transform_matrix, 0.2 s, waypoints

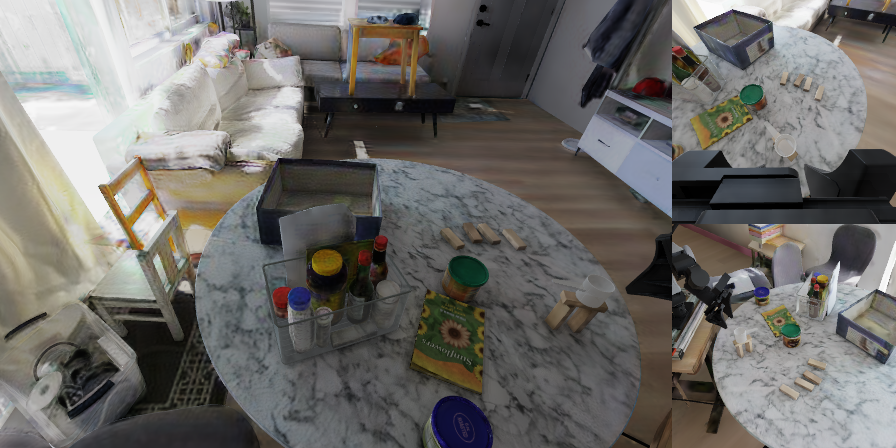R 318 -202 183, 72 -7 -69, -11 -99 -1, 60. Camera 370 455 587, 59 -51 -62, -63 -78 5
matrix: 0.686 -0.108 0.719 0.318 -0.085 -0.994 -0.068 -0.202 0.723 -0.014 -0.691 0.183; gripper: 0.060

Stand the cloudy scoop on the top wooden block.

matrix: 0.668 -0.084 0.739 0.314 -0.057 -0.996 -0.062 -0.202 0.742 -0.001 -0.671 0.198
